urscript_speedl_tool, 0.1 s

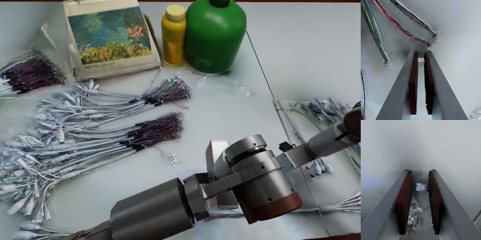R 350 575 163, 0 100 1, 93 0 37, 14. L 114 564 103, 0 100 0, -1 0 100, 5. Camera 587, 4 87 50, 100 -4 0

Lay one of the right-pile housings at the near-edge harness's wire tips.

speedl(in_tool([-0.001, 0.005, -0.008, 0.00, 0.00, 0.00]), a=5) # right
rq_move(253) # right
speedl(in_tool([0.006, 0.003, -0.005, 0.00, 0.00, 0.00]), a=5) # left
rq_move(194) # left
